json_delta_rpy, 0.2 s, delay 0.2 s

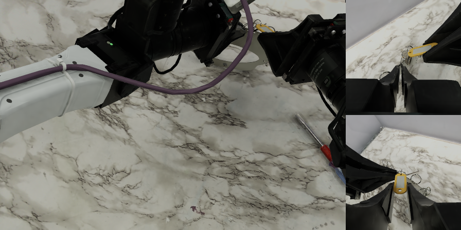R 536 -9 168, 66 72 -19, 61 -67 -41, 21. L 545 47 144, 73 -62 -29, -65 -76 -3, 2. Camera 134 -4 755, 36 14 -92, 37 -93 0

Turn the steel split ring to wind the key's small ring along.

{"right": {"position": {"x": 0.5, "y": -0.1, "z": 0.5}, "rotation": {"roll": 0.1, "pitch": 0.1, "yaw": 0.0}, "grip": 0.00}, "left": {"grip": 0.00}}
